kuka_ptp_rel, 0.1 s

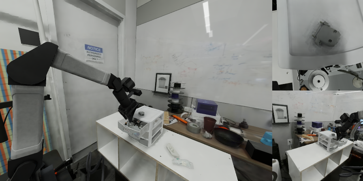R joints -6 98 75 -34 0 1, 402 -45 170, 54 -6 -84, -12 -99 0, 40. Camera 49 -395 444, 75 63 -19, 64 -77 2

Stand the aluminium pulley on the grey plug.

PTP_REL {A1 0.00, A2 1.03, A3 0.20, A4 -0.02, A5 0.03, A6 -0.15}
GRIP(39.7)
